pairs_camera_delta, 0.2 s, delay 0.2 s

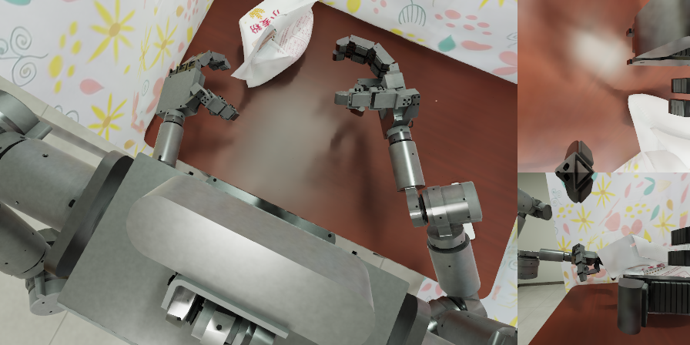R 168 -181 707, -99 -16 -6, -6 66 -75, 123, tips -61 -29 152, -105 -172 146, -77 -188 143, -6 -90 63. L -90 -187 864, 72 25 65, -25 -78 57, 124, tips -61 50 146, -93 189 127, -70 214 122, -11 105 33. Camera 932, 0 -17 -99

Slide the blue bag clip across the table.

R: position x=+20 y=+11 z=+11 rotation rx=-2.5 ry=+3.2 rz=+0.8 grip=+1 thumb thumb_x=+0 thumb_y=+0 thumb_z=+0 index index_x=-1 index_y=-1 index_z=+0 ring ring_x=+0 ring_y=+0 ring_z=+1 | L: position x=+0 y=+0 z=+0 grip=+1 thumb thumb_x=+0 thumb_y=+0 thumb_z=+0 index index_x=+0 index_y=+0 index_z=+0 middle middle_x=+1 middle_y=-1 middle_z=+0 ring ring_x=+0 ring_y=+0 ring_z=+0
